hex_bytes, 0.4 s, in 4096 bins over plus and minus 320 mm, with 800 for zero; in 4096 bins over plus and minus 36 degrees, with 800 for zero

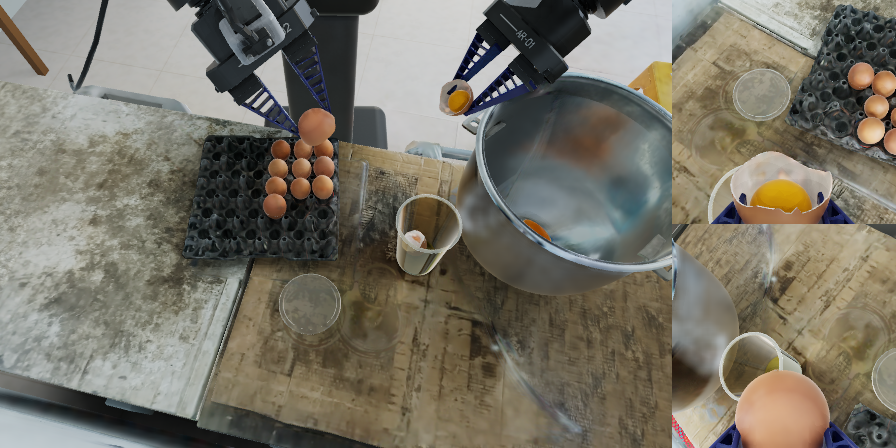R -26 386 327, 57 72 -40, -80 36 -48, 38. L 157 418 389, -67 67 -32, -40 4 92, 36. Camera 783, 0 89 46, 100 0 0

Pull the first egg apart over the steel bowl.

92A7137C9632996684B397BF7165FB8717B7809B73
